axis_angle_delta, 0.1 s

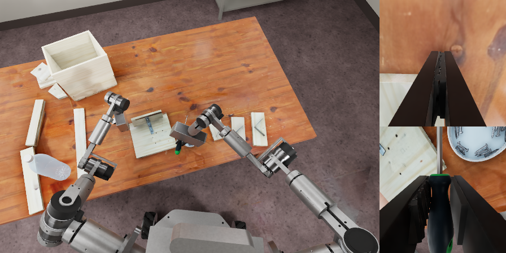R 406 119 113, 3 30 -95, -18 -94 -30, 19. L 502 424 17, 0 1 -100, 92 40 0, 0. Camera 52 52 1172, 38 3 -92, 10 -100 1

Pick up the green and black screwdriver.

right position: 0.9 0.5 1.7; rotation: 0.27 0.45 -0.85 18.8; gripper: 0.0
left position: 0.1 -0.3 0.0; rotation: -0.98 0.16 0.07 0.6
